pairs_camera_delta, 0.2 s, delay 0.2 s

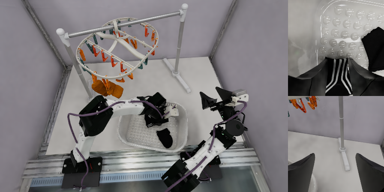R 300 -20 696, -32 -89 32, 94 -28 17, 73. L 96 148 933, 57 43 70, 0 85 -53, 37. Camera 881, -3 -56 -83

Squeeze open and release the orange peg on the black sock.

R: position x=-3 y=+0 z=-1 rotation rx=+0.1 ry=+0.1 rz=-0.1 grip=-3 | L: position x=-21 y=-40 z=-75 rotation rx=+4.3 ry=+3.3 rz=-8.5 grip=-37
